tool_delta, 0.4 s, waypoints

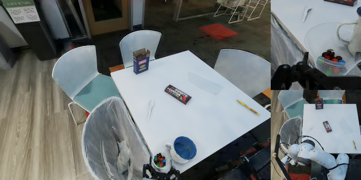R 122 640 148, 14 37 92, 99 0 -15, 83. Camera 672, 1 76 65, 100 -2 0

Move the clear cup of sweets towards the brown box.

R513502496499500500499
